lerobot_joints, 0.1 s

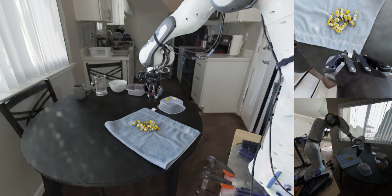R joints 1 29 -18 -110 15 135 61, 603 -163 116, -1 3 -100, 100 7 -1, 30. Camera 150 561 496, 52 -76 -40, -82 -57 1
{"j1.pos": 1.3, "j2.pos": 29.2, "j3.pos": -18.0, "j4.pos": -109.5, "j5.pos": 15.3, "j6.pos": 135.5, "j7.pos": 61.0, "grip.pos": 34}

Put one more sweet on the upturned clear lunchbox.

{"j1.pos": 8.8, "j2.pos": 29.2, "j3.pos": -16.9, "j4.pos": -111.4, "j5.pos": 12.8, "j6.pos": 138.5, "j7.pos": 70.0, "grip.pos": 33}
